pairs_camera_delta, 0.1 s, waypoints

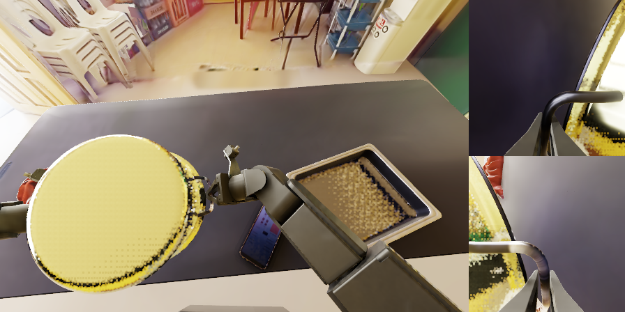R -62 101 474, -76 30 58, 64 15 75, 12. L -356 136 446, 72 8 69, 67 -35 -66, 7. Camera 564, -3 -55 -84

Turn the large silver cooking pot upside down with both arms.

R: position x=-13 y=+11 z=+22 rotation rx=-1.4 ry=+0.4 rz=+1.5 grip=-12 | L: position x=-13 y=+21 z=+30 rotation rx=-2.0 ry=-0.1 rz=-0.7 grip=-7
